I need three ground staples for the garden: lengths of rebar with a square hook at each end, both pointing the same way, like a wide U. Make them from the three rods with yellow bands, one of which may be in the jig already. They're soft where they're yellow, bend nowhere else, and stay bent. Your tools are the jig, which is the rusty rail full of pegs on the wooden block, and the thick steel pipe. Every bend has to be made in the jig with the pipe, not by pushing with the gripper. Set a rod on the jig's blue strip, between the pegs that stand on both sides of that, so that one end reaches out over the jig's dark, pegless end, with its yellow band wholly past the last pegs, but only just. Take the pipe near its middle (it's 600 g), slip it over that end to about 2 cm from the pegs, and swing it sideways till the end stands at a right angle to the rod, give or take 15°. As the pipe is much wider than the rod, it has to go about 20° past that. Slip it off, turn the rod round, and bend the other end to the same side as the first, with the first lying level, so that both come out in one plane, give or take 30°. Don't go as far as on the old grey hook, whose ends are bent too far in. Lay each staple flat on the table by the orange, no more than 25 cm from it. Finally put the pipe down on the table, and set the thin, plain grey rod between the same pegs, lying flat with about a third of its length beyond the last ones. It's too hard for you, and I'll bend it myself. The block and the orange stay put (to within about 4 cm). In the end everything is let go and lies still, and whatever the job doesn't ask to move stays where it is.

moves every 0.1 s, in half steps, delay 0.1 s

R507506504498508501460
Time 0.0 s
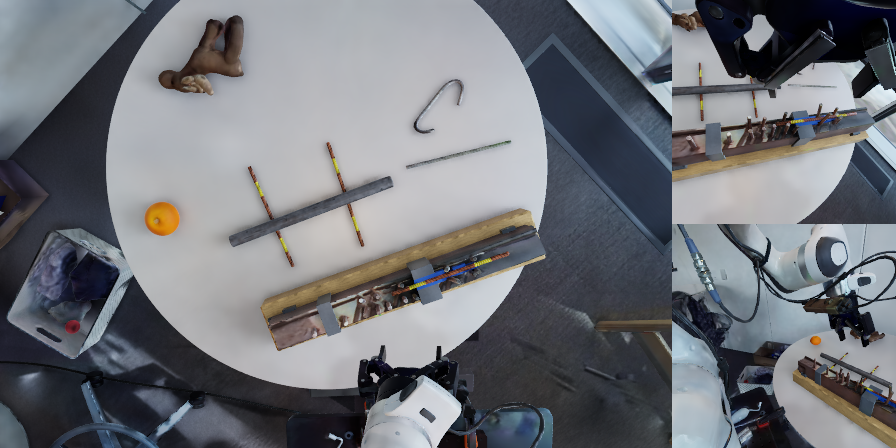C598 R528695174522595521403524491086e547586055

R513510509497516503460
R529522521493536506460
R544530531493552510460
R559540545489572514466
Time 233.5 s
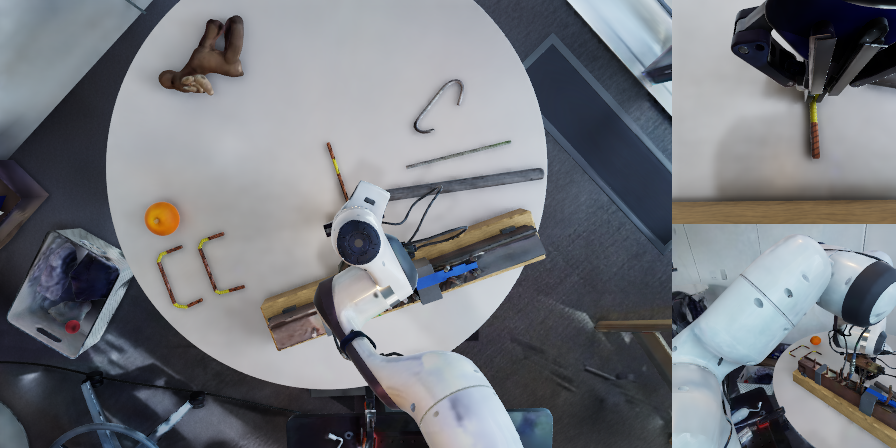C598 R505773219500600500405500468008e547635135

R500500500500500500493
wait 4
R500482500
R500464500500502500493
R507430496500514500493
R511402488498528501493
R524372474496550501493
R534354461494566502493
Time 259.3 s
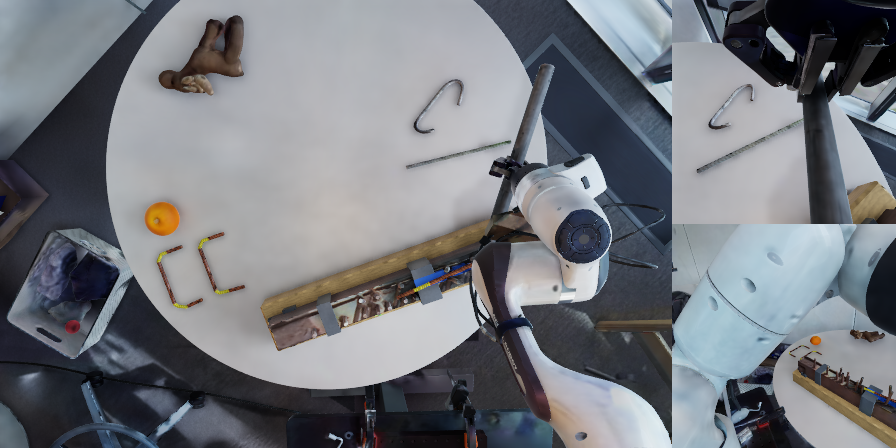C598 R581741250507596526403501522028e576626128

R451506525501456502490
R450506523501456502490
R449506519501456502490
R449506517499456502490
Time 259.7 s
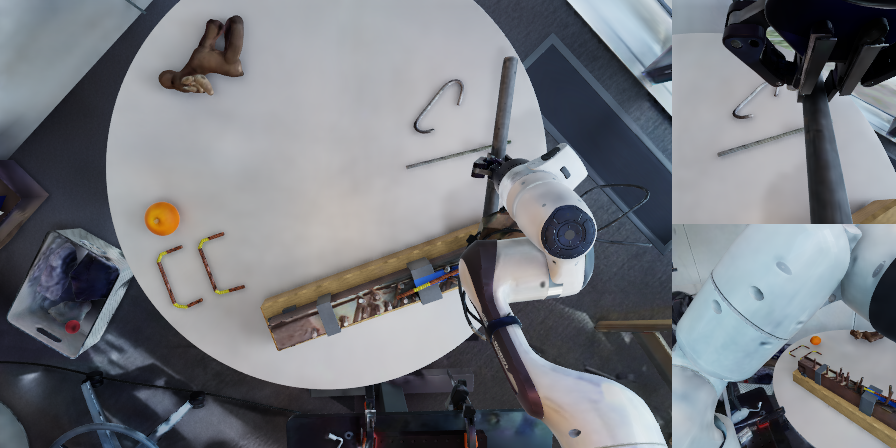C598 R571741252501596527400501502028e575627129

R448506513499458502490
R447506511499458502490
R446504508501458502490
R445504504501456504490
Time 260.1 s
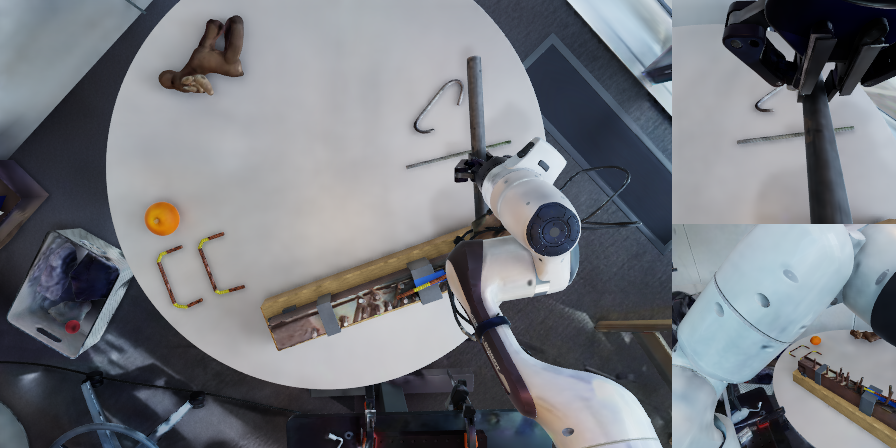C598 R564741252498596526401501486028e575628129

R439502497501452504490
R433502493501450504490
R432500489501450504490
R437498485501452504490
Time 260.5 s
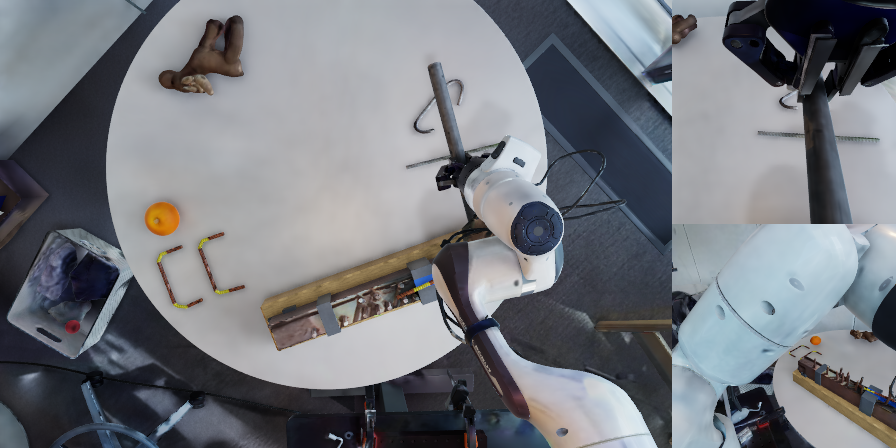C598 R552742250492597524407501464028e576629129

R445498485501458504490
R464496492502468506490
R471496492502474506490
R475496493502476506490
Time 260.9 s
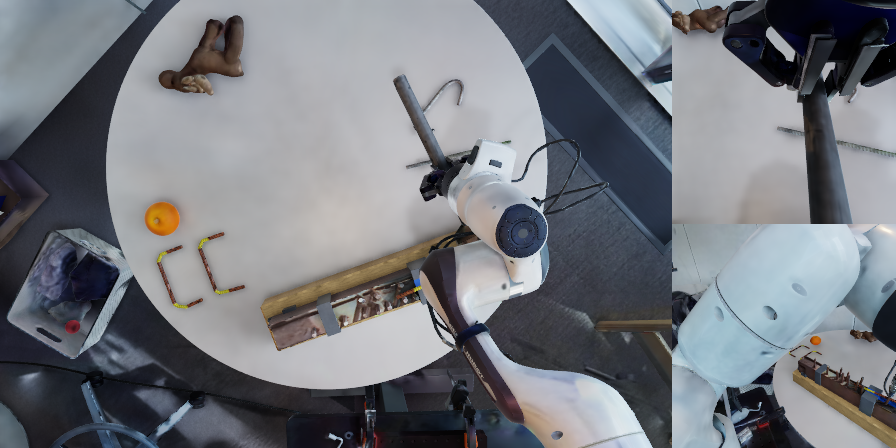C598 R546742247489597522412501452028e576628129

R475496493502476506490
R477496492502476506490
R479496494501478504490
R479496494501480504490
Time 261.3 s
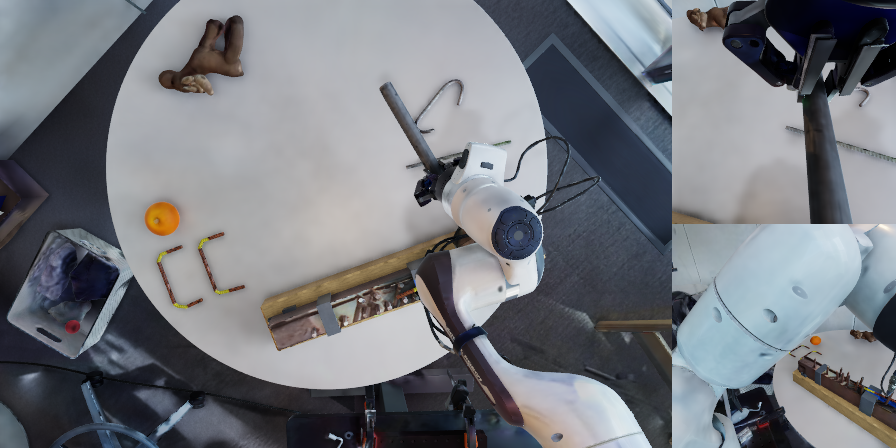C598 R544742246487597521416501446028e576628129

R482496495503480503490
R484494496504482505490
R487492500504484505490
R492492500502488506490
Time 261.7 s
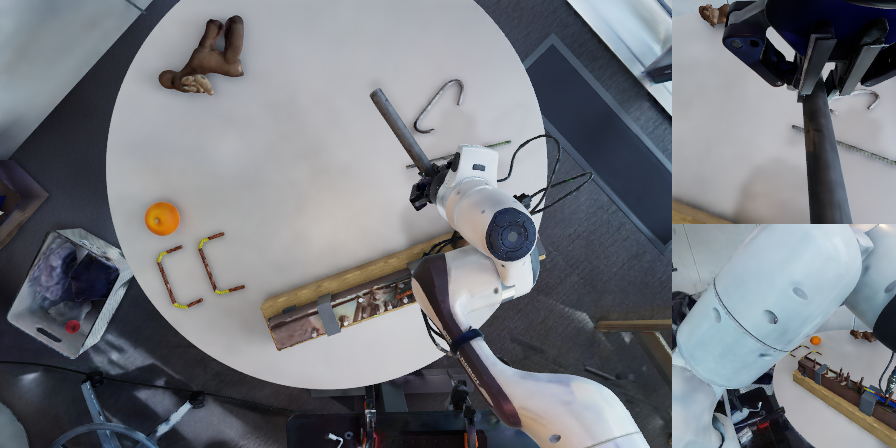C598 R541743245486597521419501442028e576628129

R495492504504490505490
R497492503504490505490
R497492503504490505490
R497492505504492505490
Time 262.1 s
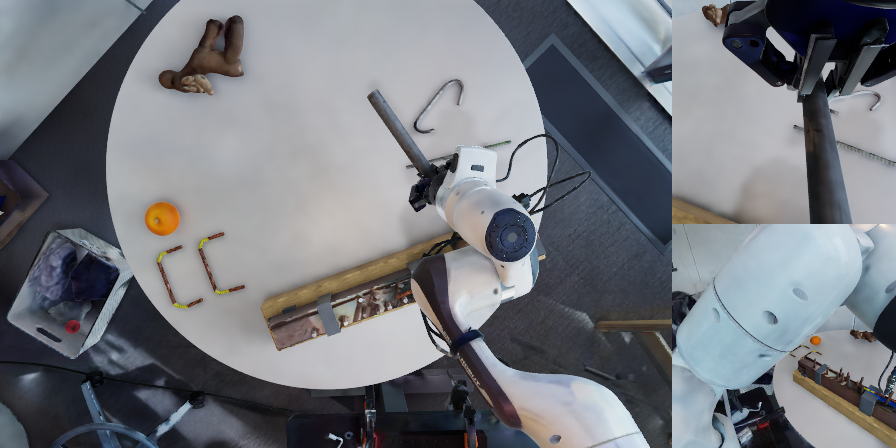C598 R541742244485597521420500440028e577628128

R500494506503492503490
R500496506501494504490
R500498506
R502500506
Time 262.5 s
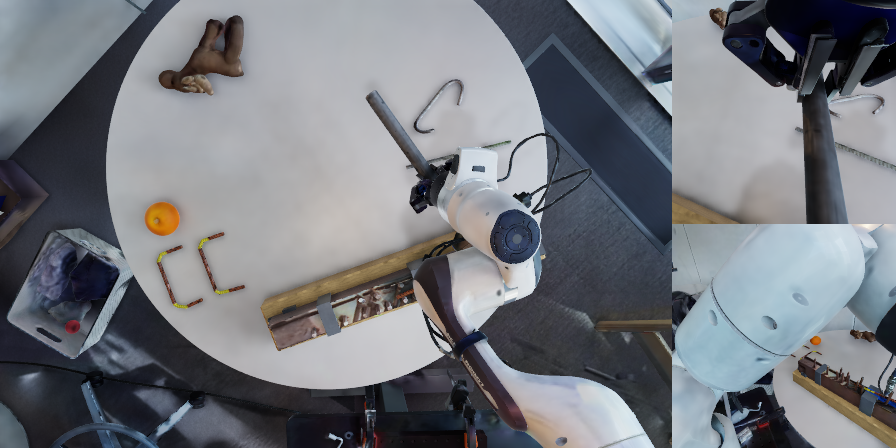C598 R541742244483596521421500438028e578628128

R502500506
R502500506
R502500506
R502500506
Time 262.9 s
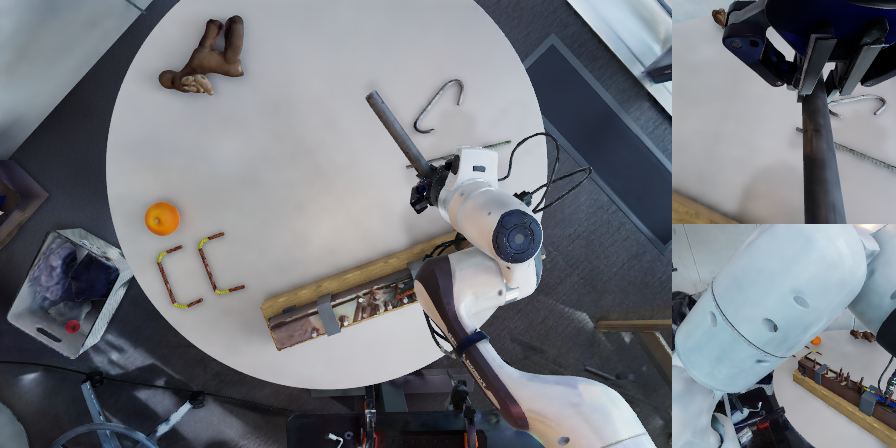C598 R541742244483596521422499438028e579628128

R502500506
R502498506
R502498506
R502498506
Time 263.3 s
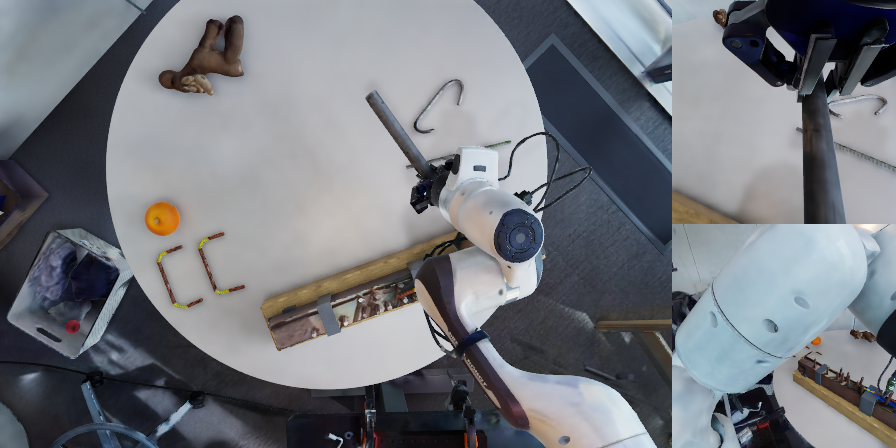C598 R541742245482596521422499437028e579629128

hold
R496504495
R493506490
R493506490
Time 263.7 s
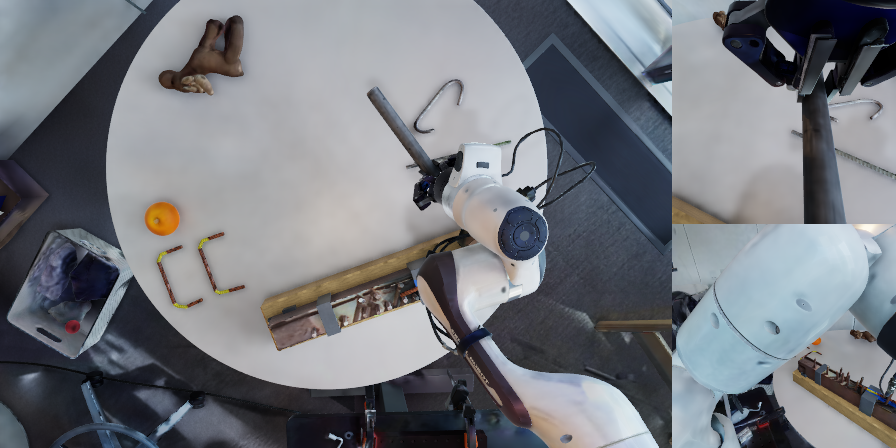C598 R542741246482596521423500436028e579629128

R493504492
R494502493
R496500495
R498500494
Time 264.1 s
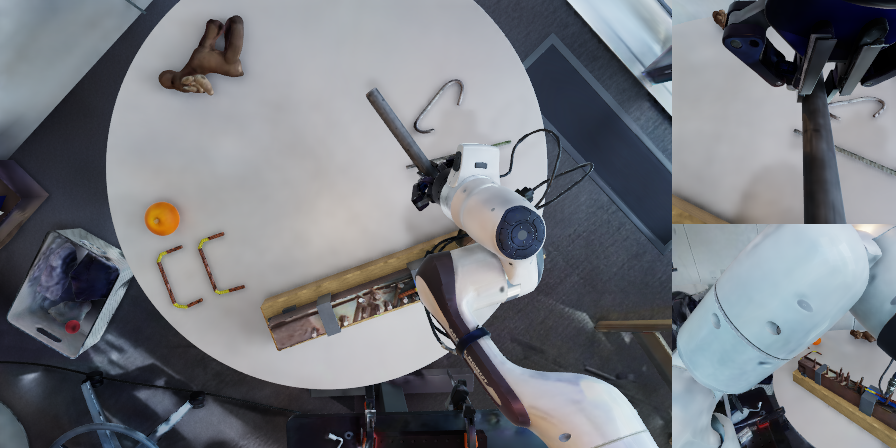C598 R541742245482596521422499437028e579629129

R501498496
R503498497
R503498497
R503498497
